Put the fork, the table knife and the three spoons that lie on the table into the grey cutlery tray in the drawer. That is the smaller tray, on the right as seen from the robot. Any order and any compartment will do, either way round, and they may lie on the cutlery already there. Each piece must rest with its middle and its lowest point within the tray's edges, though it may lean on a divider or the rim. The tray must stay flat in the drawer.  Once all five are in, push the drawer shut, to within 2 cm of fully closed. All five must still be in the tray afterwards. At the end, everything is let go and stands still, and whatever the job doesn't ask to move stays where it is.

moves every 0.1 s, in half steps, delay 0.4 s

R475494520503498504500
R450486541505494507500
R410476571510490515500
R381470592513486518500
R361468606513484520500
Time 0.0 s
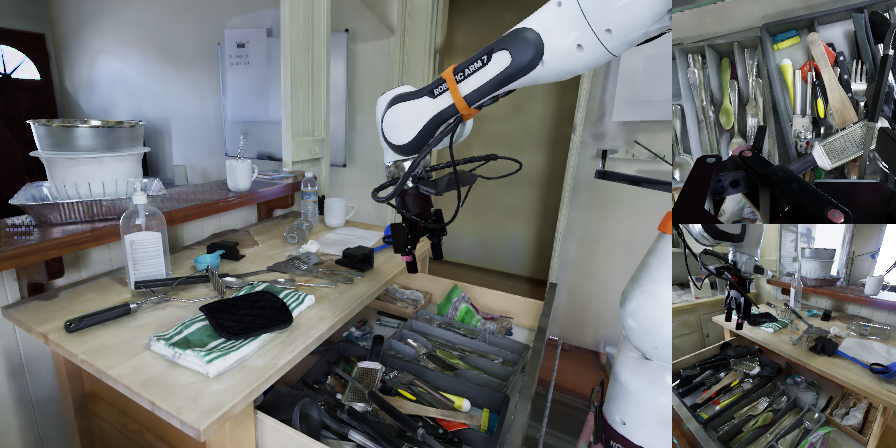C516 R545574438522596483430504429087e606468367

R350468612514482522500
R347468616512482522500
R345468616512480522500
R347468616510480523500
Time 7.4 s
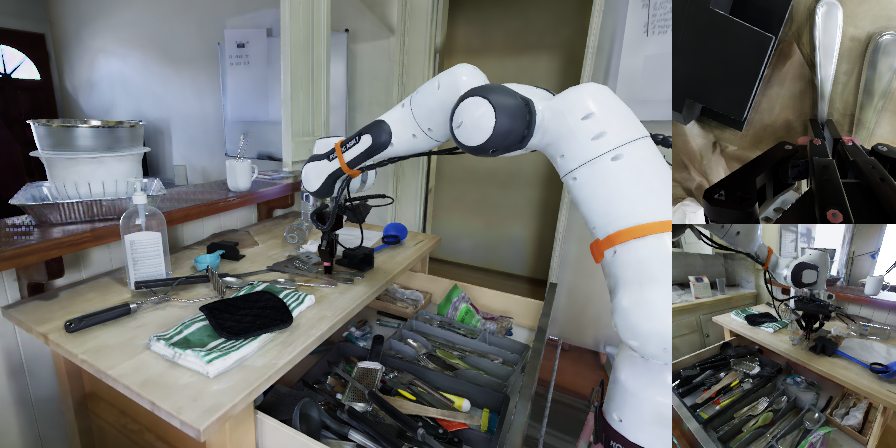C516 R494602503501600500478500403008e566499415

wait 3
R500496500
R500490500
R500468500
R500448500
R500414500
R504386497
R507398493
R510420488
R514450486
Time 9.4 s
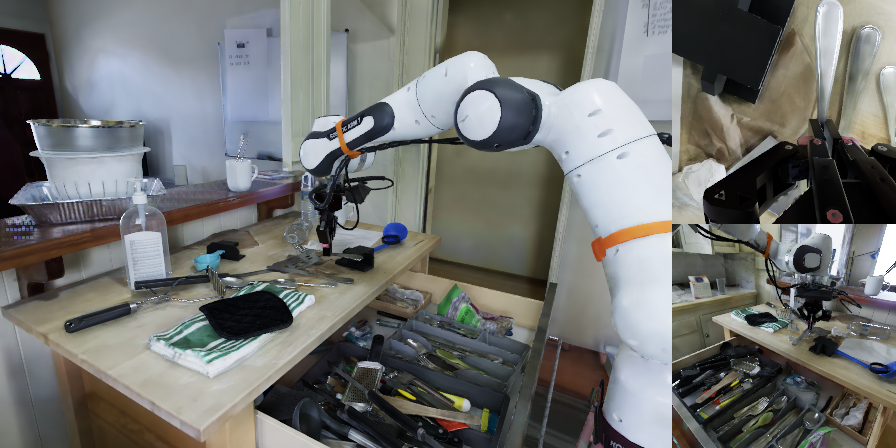C516 R493590504500600500478500403008e567497413

R502508498
R502508500
R500504500
hold
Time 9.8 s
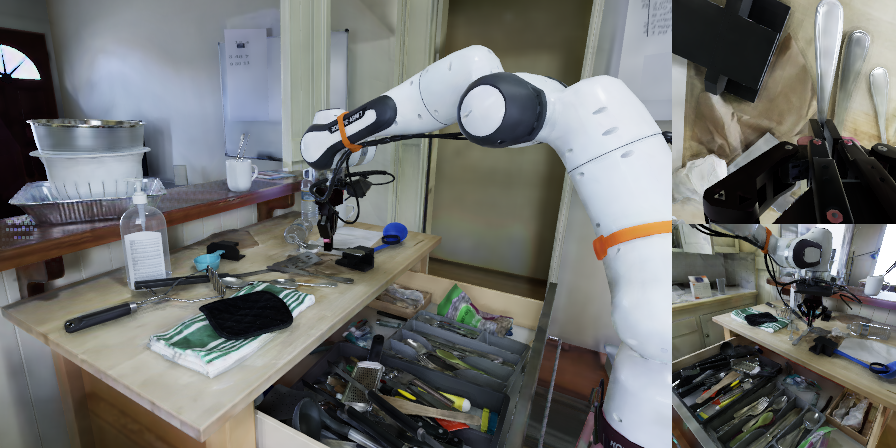C516 R494586504500600500478500403008e568496412

hold
hold
hold
hold
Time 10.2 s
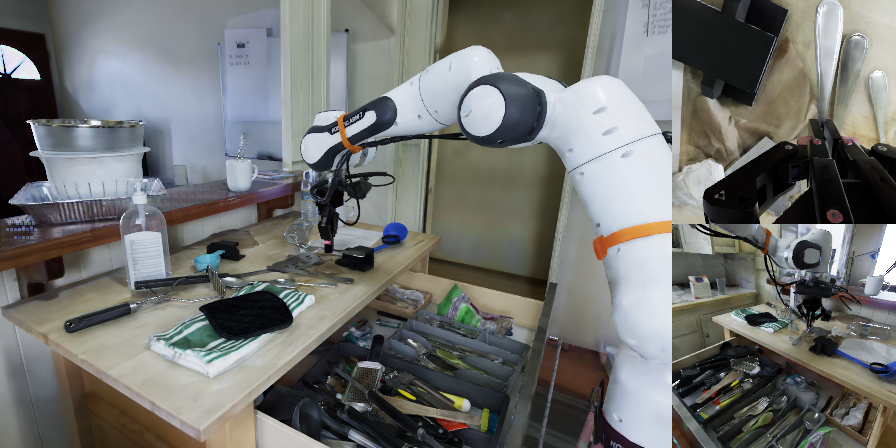C516 R494587503501600499478499403008e568496412

hold
hold
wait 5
R522500486500504500492
R544498471500508500492
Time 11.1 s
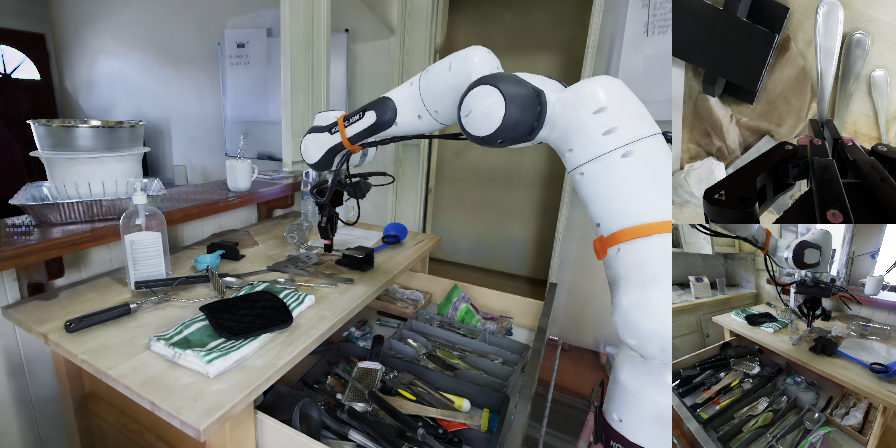C516 R494587503501600500478500403008e568495412

R584494444500516500492
R617488420500522500492
R642484400500526502492
R655482384498528502492
R660482375498528502492
R659484369498528502492
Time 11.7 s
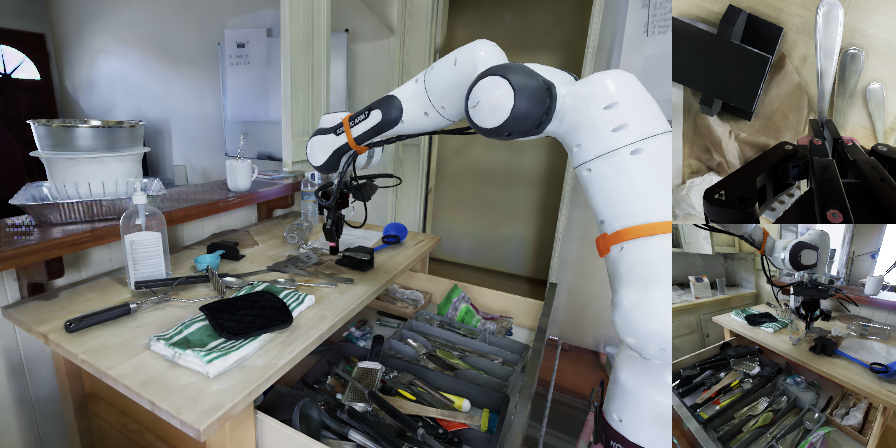C516 R501588500501600500472500404008e573489407

R655490369501528504492
R653494372503526504492
R648514379503524504492
R643532383502524502492
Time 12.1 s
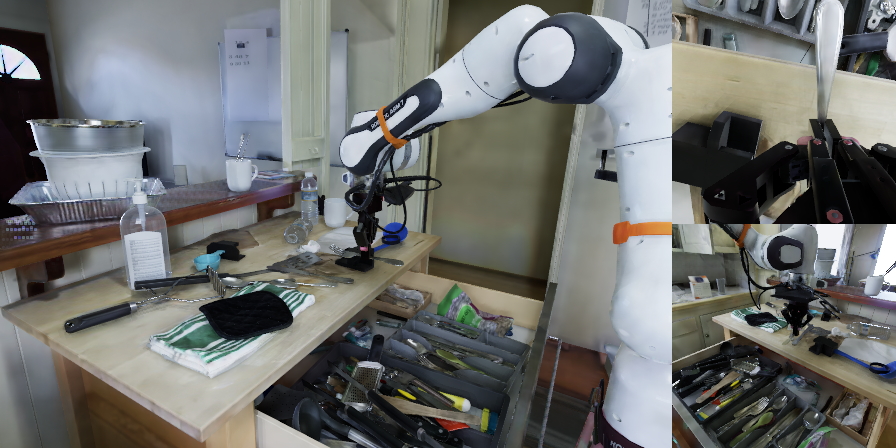C516 R521587488502600499461500408008e584478396

R624570403504520501492
R604602418504518501492
R572634446504512501492
R547652468502508502492
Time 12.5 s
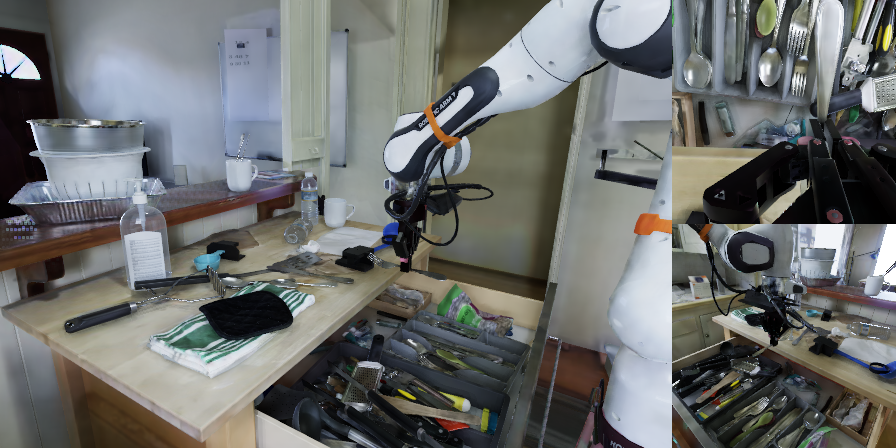C516 R543588471501600498449499414008e598470380

R527660490
R513664506
R503654518
R498642523
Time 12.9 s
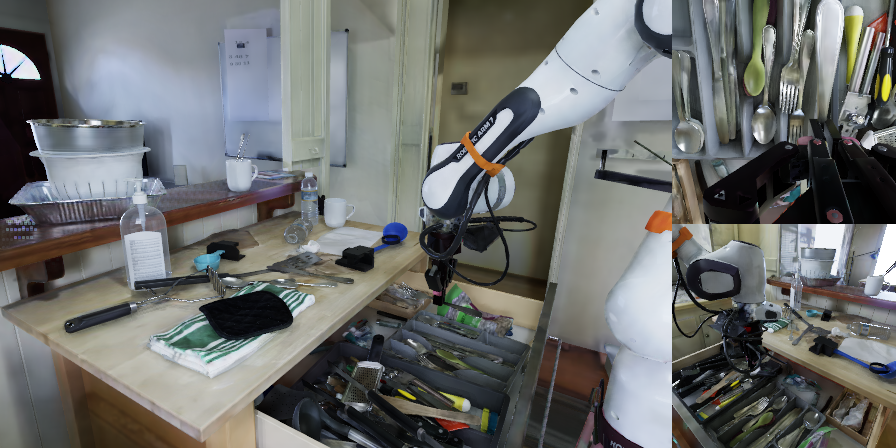C516 R558604457500600499442499419008e603469374

R492618526
R486596529
R485566531
R485544533
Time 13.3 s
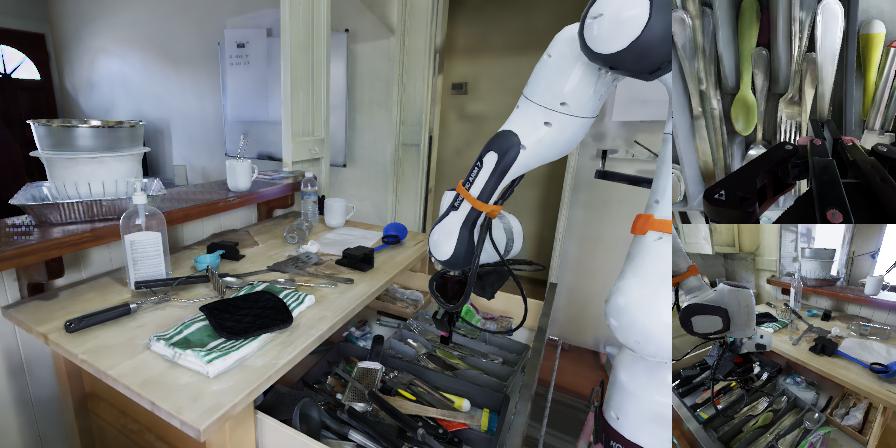C516 R563628453500600500439500420008e594473387

R487526531500498500520
R486514529500498502520
R486510527500498502519
R488508524500498502511
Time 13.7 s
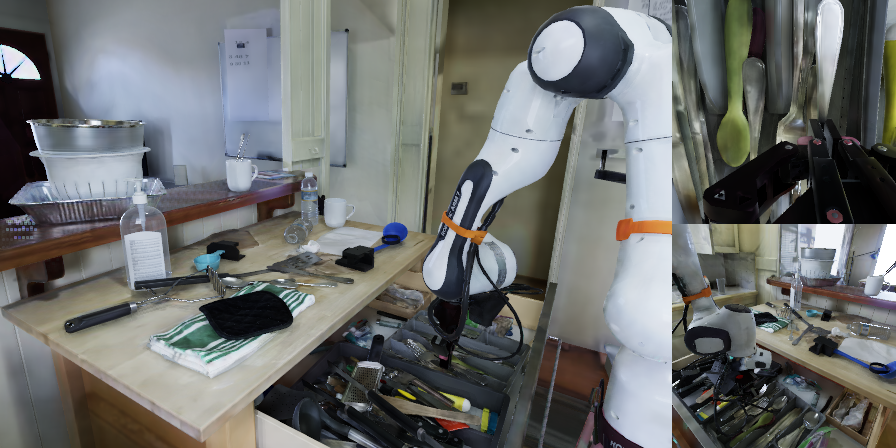C516 R563638453501600500440500420008e587477397

R487508522
R487508522
R489508520
R494508513
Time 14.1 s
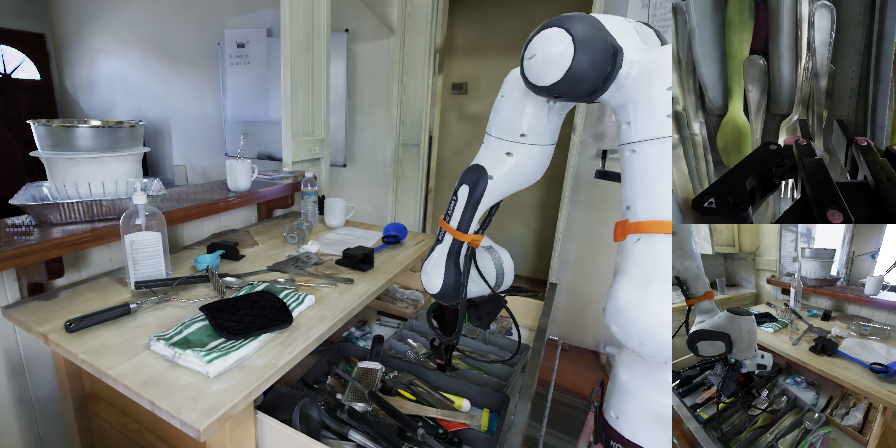C516 R562640454501600500440501420027e586479399

R497508507
R500504502
hold
R501496496
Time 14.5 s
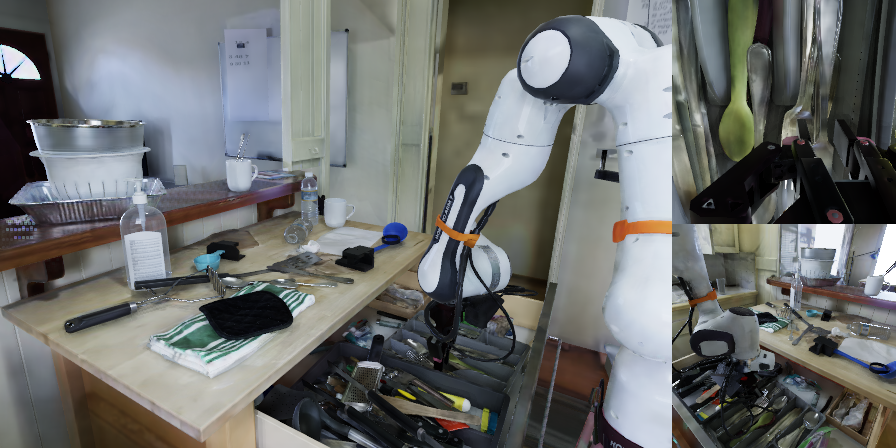C516 R561640456500600501440501420027e585479400

R501496496
R501496496
R501496496
R501496496
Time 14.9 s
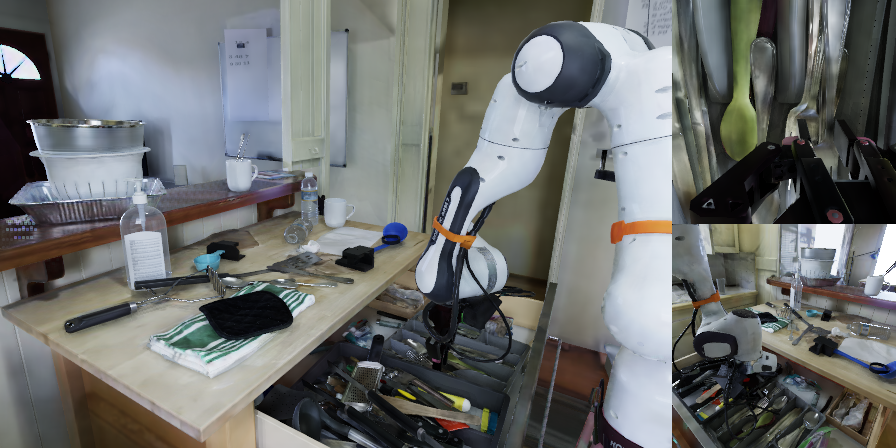C516 R561641457500600501440500420027e585480402

R501496496
R501496496
R501496496
R501496496
R501494496
R500494498
R500494498
R502496498
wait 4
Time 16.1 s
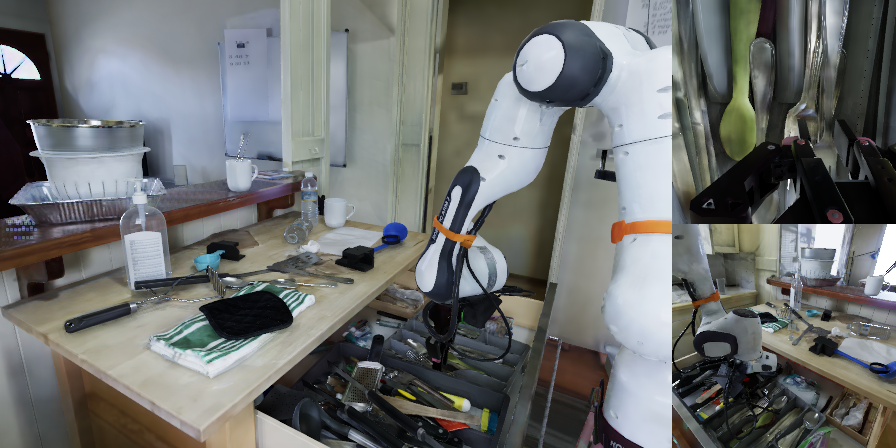C516 R561641457500600500440500420027e585480402

hold
hold
R500478502
R500454502
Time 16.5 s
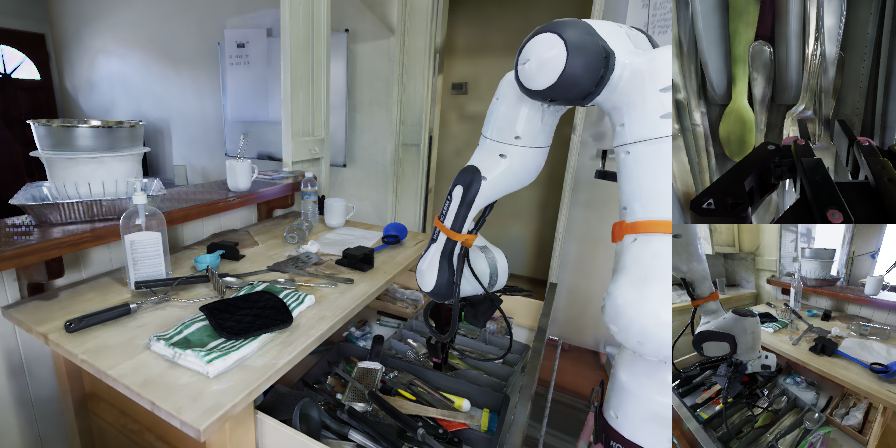C516 R561640456500600500440500420027e586479400

R493410505500498500500
R485374508
R462350518502494500500
R441340526504492499500
R423342537504490499500
R414352544504490499500
R403366554504488497505
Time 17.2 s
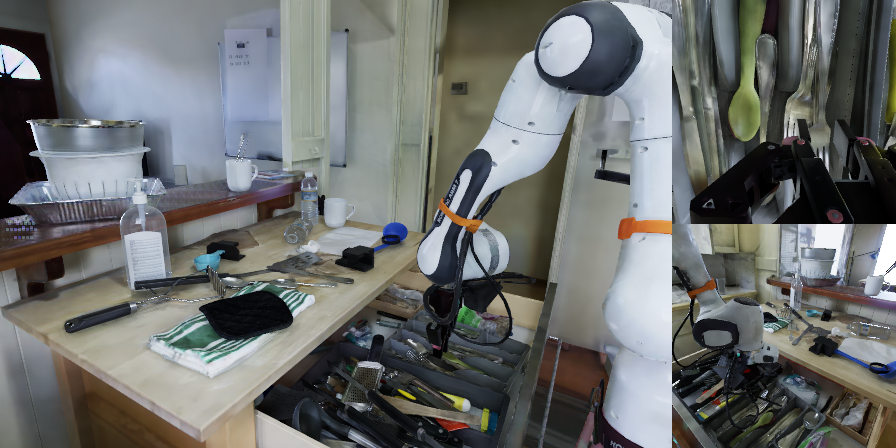C516 R559627458499600499442499419027e591475392

R397380561504488497505
R382404572505486495505
R370424582505486495500
R357456592503488495500
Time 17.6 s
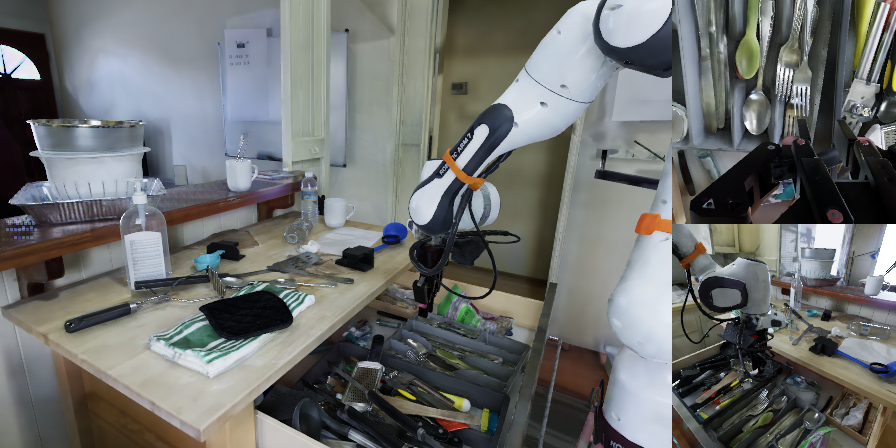C516 R549606462497600500447499415028e598470381

R348486602503488493500
R341514609501488494500
R336530612501488494500
R340538611501490496500
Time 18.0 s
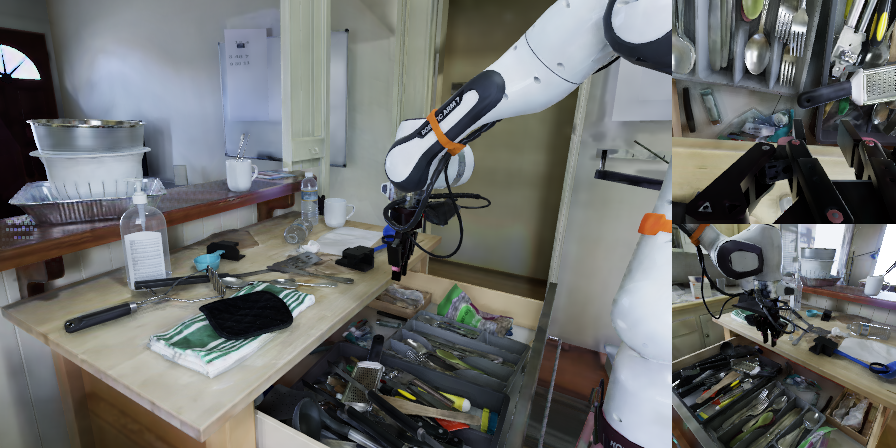C516 R533588469495600503454500411034e597470380

R343538609501490496500
R364546595499492496500
R378552585499494496500
R404556568
